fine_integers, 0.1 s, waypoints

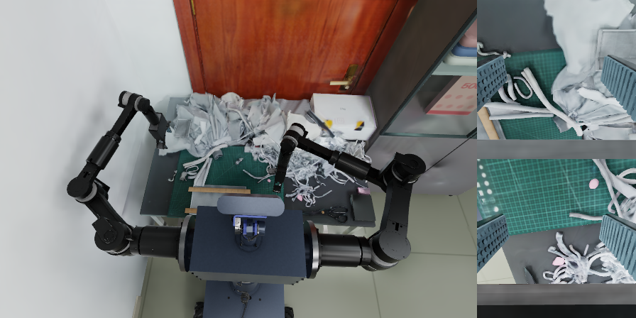R 374 -136 146, 0 0 -100, 99 -16 0, 82. L 568 425 198, 17 0 -98, 98 -9 17, 82. Camera -172 14 1360, 48 3 -87, 5 -100 -1
37447,-13606,14568,-23928,-20316,24,8245,56768,42457,19847,22306,20326,1983,8235

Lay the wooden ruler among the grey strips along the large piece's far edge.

done
